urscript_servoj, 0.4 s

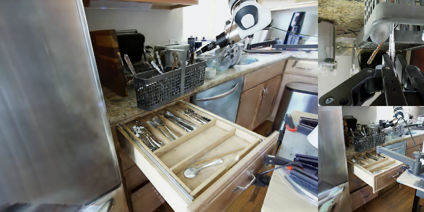R joints 7 2 -30 -134 114 147 -133, 601 -185 185, 86 16 -49, -17 99 3, 12. Camera 151 669 319, 60 -66 -44, -75 -66 -4
servoj([0.1286, 0.0404, -0.5317, -2.3472, 1.9878, 2.5571, -2.3195])
rq_move(220)

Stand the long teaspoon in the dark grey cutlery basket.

servoj([0.1176, 0.1088, -0.5339, -2.3467, 2.0633, 2.5005, -2.3926])
rq_move(254)
